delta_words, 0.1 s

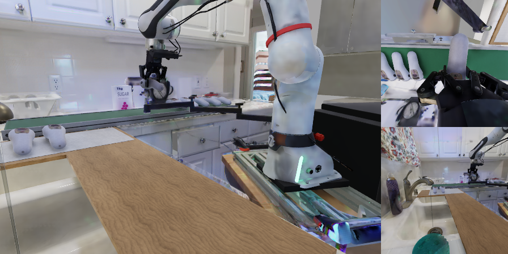R -190 49 1142, -12 98 15, -80 0 -60, 58. Camera 237, 0 22 97, 100 0 0

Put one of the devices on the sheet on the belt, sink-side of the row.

R right 11 down 1 away 48 cw 1 tipright 1 close 40
